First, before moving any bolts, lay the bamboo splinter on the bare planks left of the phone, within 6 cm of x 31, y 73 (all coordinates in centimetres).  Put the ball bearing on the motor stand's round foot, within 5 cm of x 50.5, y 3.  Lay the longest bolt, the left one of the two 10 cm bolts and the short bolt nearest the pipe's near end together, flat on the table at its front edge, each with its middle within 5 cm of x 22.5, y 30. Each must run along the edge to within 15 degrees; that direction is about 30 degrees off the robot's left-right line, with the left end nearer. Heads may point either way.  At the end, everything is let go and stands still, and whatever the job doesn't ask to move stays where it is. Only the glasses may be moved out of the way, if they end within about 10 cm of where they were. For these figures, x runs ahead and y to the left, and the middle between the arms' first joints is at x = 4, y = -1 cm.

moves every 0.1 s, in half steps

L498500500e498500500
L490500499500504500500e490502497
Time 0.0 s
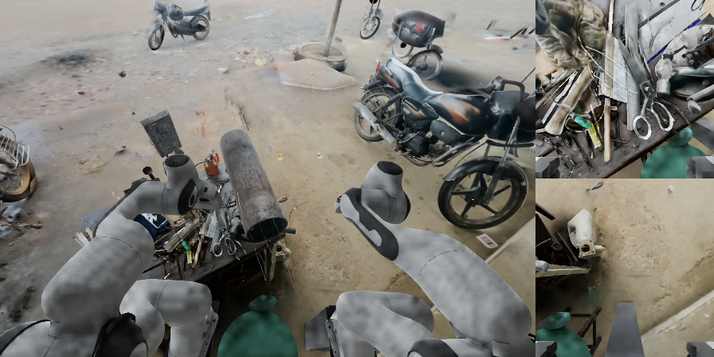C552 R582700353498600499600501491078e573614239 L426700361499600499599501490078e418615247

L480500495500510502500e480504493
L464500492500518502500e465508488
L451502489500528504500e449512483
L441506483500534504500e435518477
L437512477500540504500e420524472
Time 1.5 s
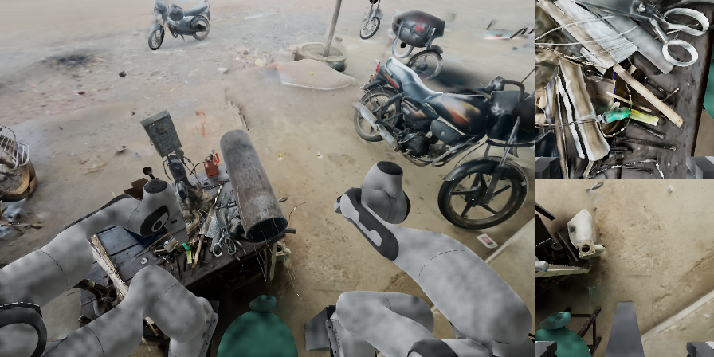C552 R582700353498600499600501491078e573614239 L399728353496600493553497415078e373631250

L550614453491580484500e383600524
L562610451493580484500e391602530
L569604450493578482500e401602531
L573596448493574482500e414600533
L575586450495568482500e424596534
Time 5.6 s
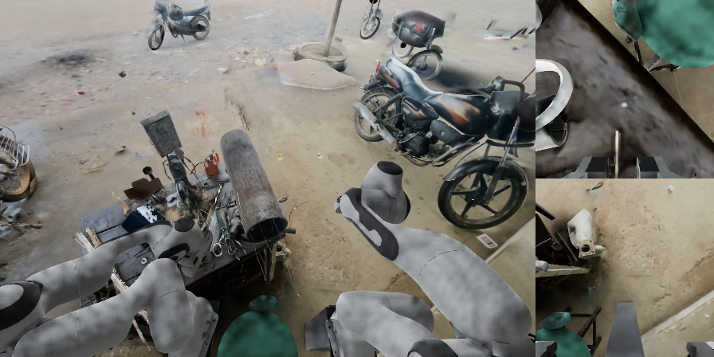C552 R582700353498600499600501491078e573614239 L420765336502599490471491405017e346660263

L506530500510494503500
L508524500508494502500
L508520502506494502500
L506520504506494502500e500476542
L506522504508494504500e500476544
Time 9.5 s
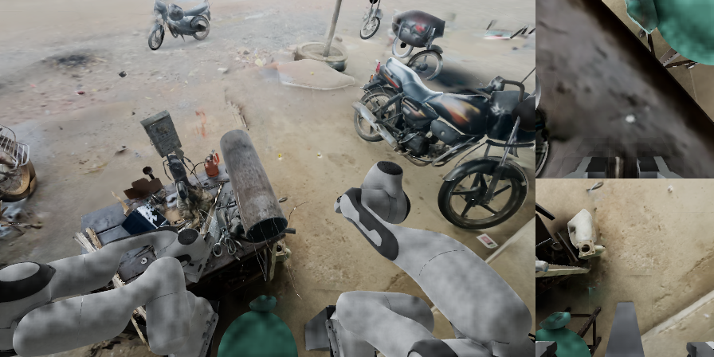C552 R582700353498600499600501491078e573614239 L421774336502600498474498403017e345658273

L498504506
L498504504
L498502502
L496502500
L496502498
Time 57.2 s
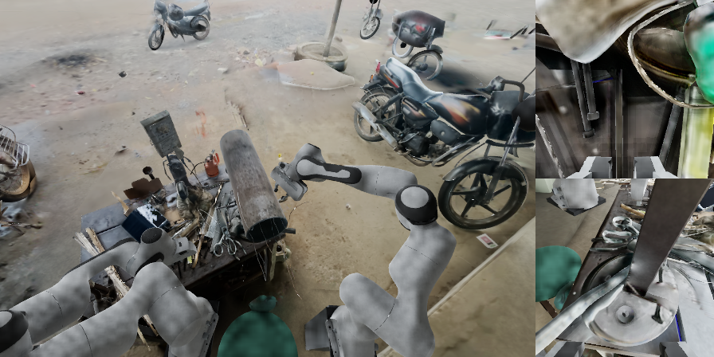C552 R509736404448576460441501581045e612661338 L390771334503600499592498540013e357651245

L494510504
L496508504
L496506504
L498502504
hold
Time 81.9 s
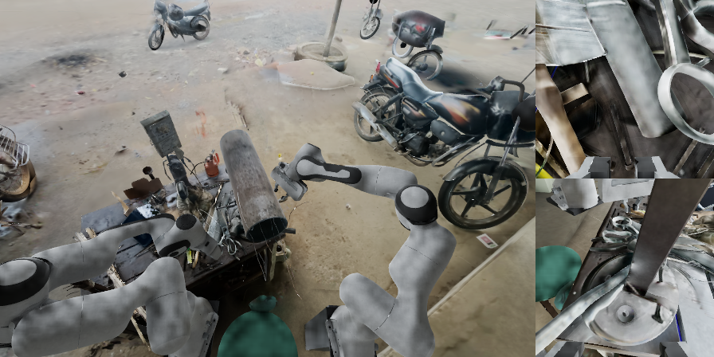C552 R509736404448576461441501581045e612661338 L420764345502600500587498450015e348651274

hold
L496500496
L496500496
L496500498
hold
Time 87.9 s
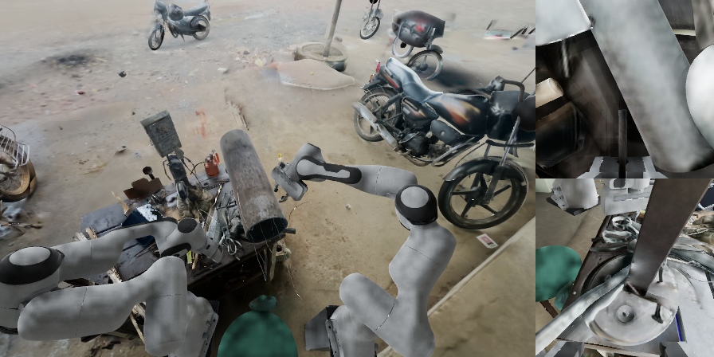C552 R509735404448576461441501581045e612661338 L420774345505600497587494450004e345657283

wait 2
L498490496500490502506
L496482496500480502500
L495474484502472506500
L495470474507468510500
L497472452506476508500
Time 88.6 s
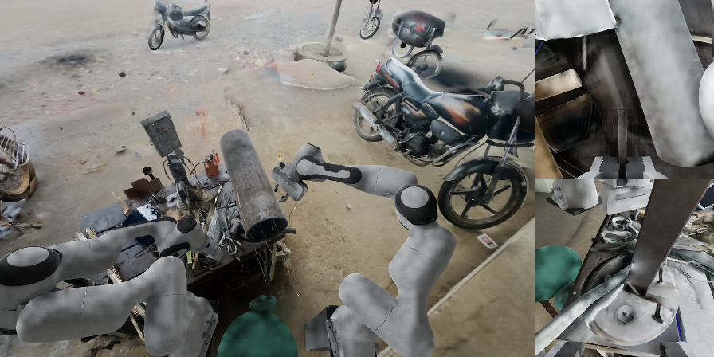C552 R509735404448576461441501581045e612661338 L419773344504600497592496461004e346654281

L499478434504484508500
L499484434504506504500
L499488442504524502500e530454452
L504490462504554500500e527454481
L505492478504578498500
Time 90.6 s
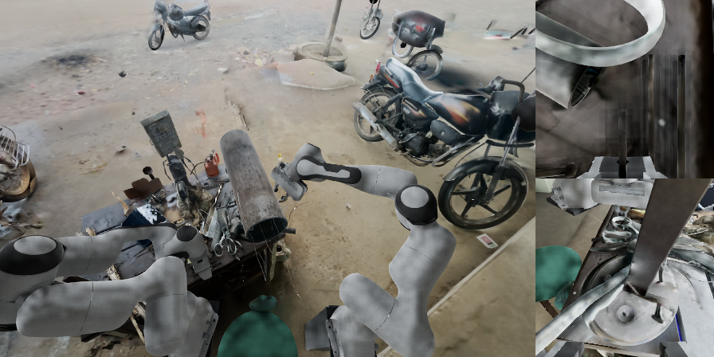C552 R509735404448576461441501581045e612661338 L419772335501600496544496410004e353643283

hold
hold
L502500498500500498514
L502500498500500498510
L502500498500500498506
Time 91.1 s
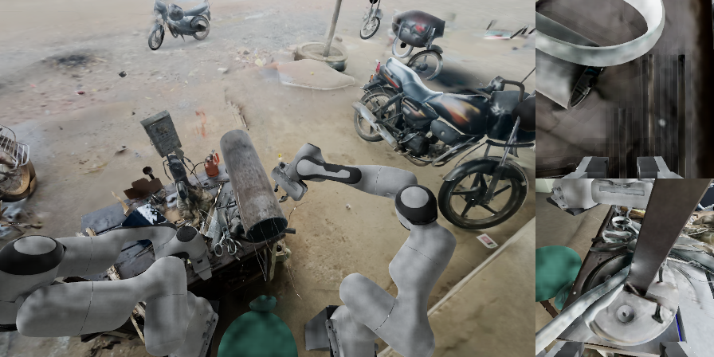C552 R509735404448576461441501581045e612661338 L419773335501600496544496410013e353643283

hold
hold
hold
hold
hold
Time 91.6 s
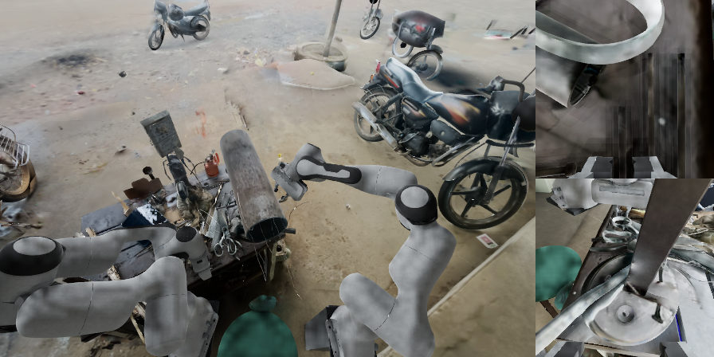C552 R509735404448576461441501581045e612661338 L419772335502600496544496410012e354642282

L496470502488500497500
L490442505476500491500
L471408514471500489500
L447390517474500493500
L431390514478500499500
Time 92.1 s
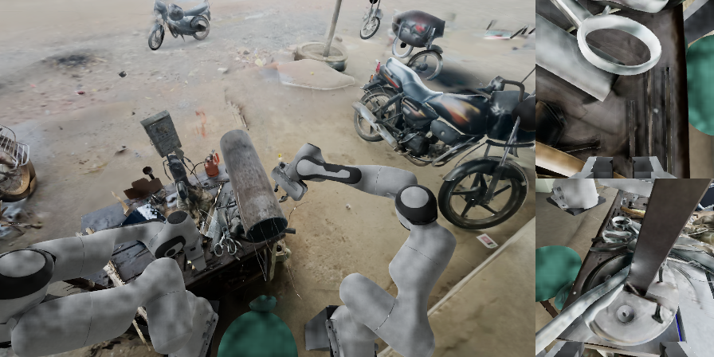C552 R509735404448576461441501581045e612661338 L415760339509598484542481411012e359636272

L430396510484498499500
L446414509488498497500e509526395
L465426516492498492500e490544420
L487444519495498490500
L501456520497498490500
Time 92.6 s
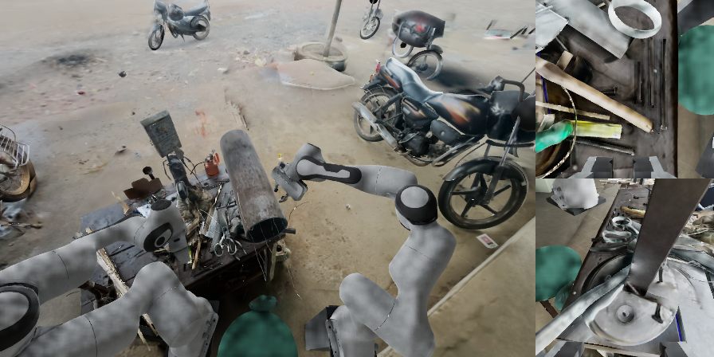C552 R509735404448576461441501581045e612661338 L403748340507597479543477413012e365635256

L511468513497500490500
L513476509498500492500
L512480505496500494500
L510480505496500494500
L510480505496500494500
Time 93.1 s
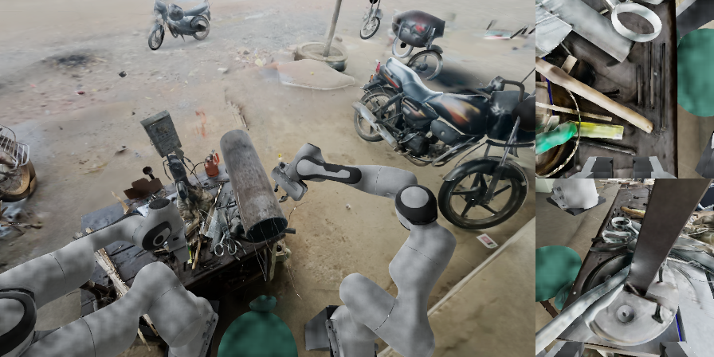C552 R509735404448576461441501581045e612661338 L404747341509597479543477413012e363637254

L510480505496500494500
L508484508
L506488506
L506494504
L504498502
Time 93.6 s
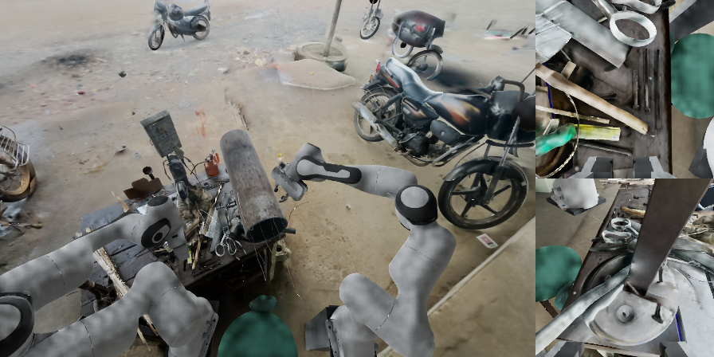C552 R509735404448576461441501581045e612661338 L405744341511597478543475413012e362639253

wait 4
L498504500
L498504498
L498504498
L498504498
L498504498
L498504498
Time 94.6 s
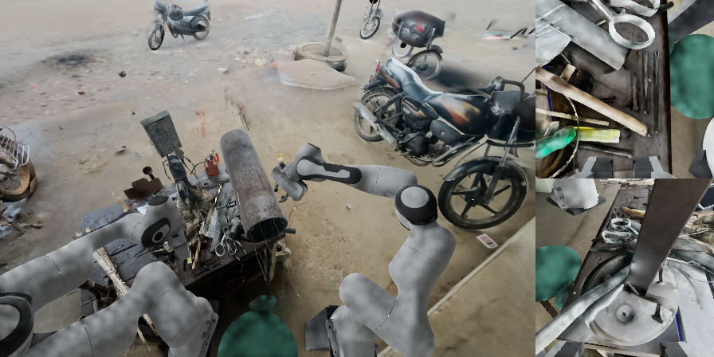C552 R509735404448576461441501581045e612661338 L405744342512597478542475413012e362639253

hold
hold
hold
hold
hold
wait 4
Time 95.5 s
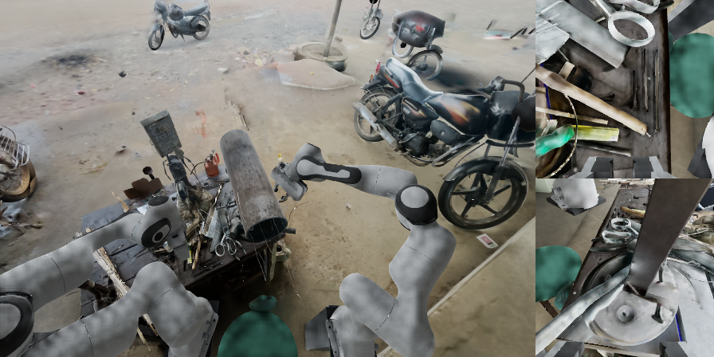C552 R509735404448576461441501581045e612661338 L405745341511597477542474413012e362639254

done
